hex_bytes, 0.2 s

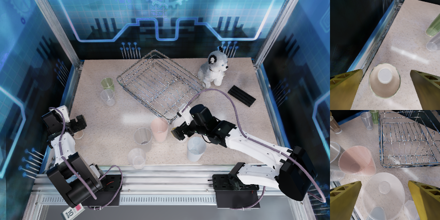R 68 811 408, -52 69 50, 70 1 72, 93. L -465 855 428, -28 73 63, 91 -1 41, 93. Camera 961, -1 86 51, 100 1 0

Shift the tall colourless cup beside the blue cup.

7C37FF8258017E68010007AC7F482680C7D97F4000
